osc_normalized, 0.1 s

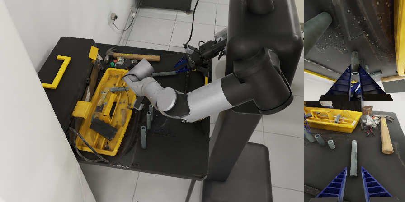R 257 -305 40, 81 29 -50, 34 -94 0, 38. L 332 -80 50, -17 -35 -92, 89 -45 1, 19. Camera 190 763 1080, 11 -62 -78, -98 -19 1

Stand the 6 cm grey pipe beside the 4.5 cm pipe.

[0.000, 0.000, 0.000, 0.000, 0.000, 0.000, 0.25, 0.003, 0.001, -0.011, -0.002, 0.012, 0.013, 0.91]
